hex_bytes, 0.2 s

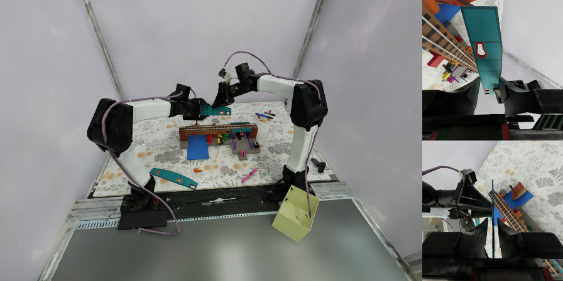R 19 467 748, -87 45 18, 43 54 72, 23. L -26 494 743, 44 55 71, 2 -80 60, 49. Camera 707, 0 69 73, 100 0 0

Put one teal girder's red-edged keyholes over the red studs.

7FE8027F8800800800BB3800800800800800800ED1
